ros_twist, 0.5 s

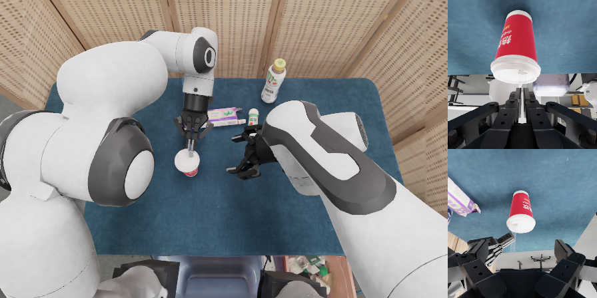R 391 -7 233, 5 71 -71, -100 8 1, 85. L 440 125 164, -82 7 -57, -5 -100 -5, 3. Camera 151 5 864, 37 2 -93, 9 -100 1

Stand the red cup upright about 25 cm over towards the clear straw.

right_twist: {linear: {x: 0.000, y: 0.000, z: 0.000}, angular: {x: 0.00, y: 0.00, z: 0.00}}
right_gripper: {position: 0.085}
left_twist: {linear: {x: 0.000, y: -0.001, z: 0.000}, angular: {x: 0.00, y: 0.00, z: 0.00}}
left_gripper: {position: 0.000}
